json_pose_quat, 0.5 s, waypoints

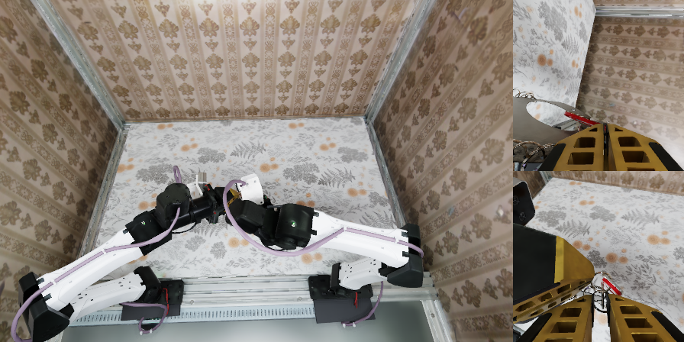R 183 -8 286, 71 34 -62, 37 -93 -9, 12. L 204 20 284, 48 -83 -30, 22 -22 95, 2. Camera -148 -39 973, 53 -1 -85, -3 -100 -1
{"right": {"position": [0.183, -0.008, 0.286], "rotation": [0.121, -0.887, -0.150, -0.420], "gripper": 0.012}, "left": {"position": [0.204, 0.020, 0.284], "rotation": [0.577, 0.769, 0.241, 0.131], "gripper": 0.002}}

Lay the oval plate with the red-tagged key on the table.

{"right": {"position": [0.183, -0.010, 0.284], "rotation": [0.119, -0.888, -0.152, -0.418], "gripper": 0.004}, "left": {"rotation": [0.578, 0.768, 0.243, 0.129], "gripper": 0.000}}
